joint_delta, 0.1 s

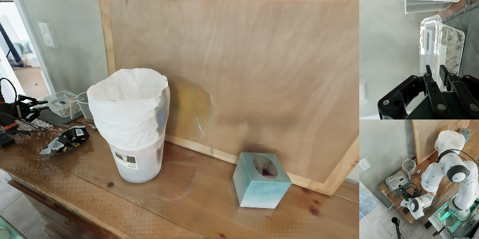R joints 7 26 51 -144 -119 91 63, 455 325 77, 98 -14 -15, -15 0 -99, 22. Camera 75 -559 525, 75 34 -56, 44 -90 5

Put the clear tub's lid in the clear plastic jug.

R487476511496506521490501
